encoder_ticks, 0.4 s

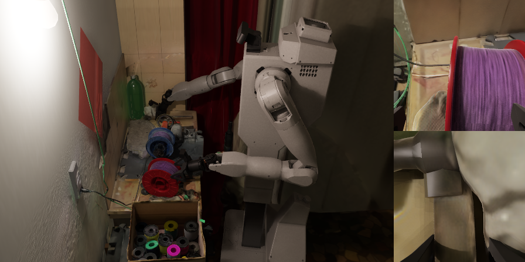R joints -39 -41 49 36 -46 -30 20, 719 -523 15, 50 8 -86, 14 -99 -1, 41. L joints -32 3 2 -125 5 27 1, 435 234 201, 92 -4 -40, -2 -100 4, 89. Camera 127 1578 1379, 12 -82 -56, -99 -14 0
1602,1586,2611,2463,1526,1710,2281,41,1686,2081,2070,626,2109,2352,2063,89

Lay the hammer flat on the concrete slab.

1593,1596,2613,2448,1530,1710,2286,0,1686,2081,2070,626,2109,2352,2063,89
